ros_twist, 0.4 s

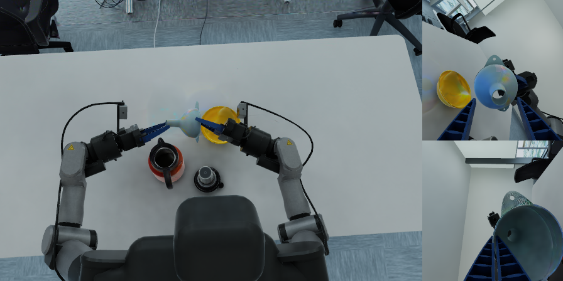R 456 3 259, 39 90 17, 14 13 -98, 2. L 450 115 234, 38 -92 -5, -48 -24 84, 56. Camera 36 -15 1363, 31 -1 -95, -4 -100 0

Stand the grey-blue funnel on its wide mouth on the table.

right_twist: {linear: {x: 0.000, y: 0.000, z: 0.000}, angular: {x: 0.00, y: 0.00, z: 0.00}}
right_gripper: {position: 0.000}
left_twist: {linear: {x: 0.017, y: -0.038, z: -0.003}, angular: {x: -0.05, y: -0.05, z: -0.01}}
left_gripper: {position: 0.055}
